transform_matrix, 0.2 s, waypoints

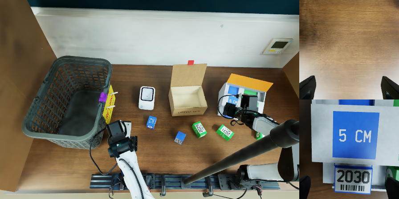R 357 -284 104, 63 -14 -76, -23 -97 0, 87. L 166 294 104, 42 1 -91, 2 -100 0, 75. Camera -119 211 940, 54 -3 -84, 0 -100 4
right matrix: 0.741 -0.228 0.632 0.357 -0.177 -0.974 -0.144 -0.284 0.648 -0.005 -0.762 0.104; gripper: 0.087
left matrix: 0.907 0.023 0.420 0.166 0.020 -1.000 0.013 0.294 0.420 -0.004 -0.907 0.104; gripper: 0.075

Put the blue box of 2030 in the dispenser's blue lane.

right matrix: 0.733 -0.262 0.628 0.346 -0.201 -0.965 -0.168 -0.283 0.650 -0.003 -0.760 0.096
left matrix: 0.907 0.022 0.422 0.166 0.019 -1.000 0.012 0.294 0.422 -0.003 -0.907 0.104; gripper: 0.076
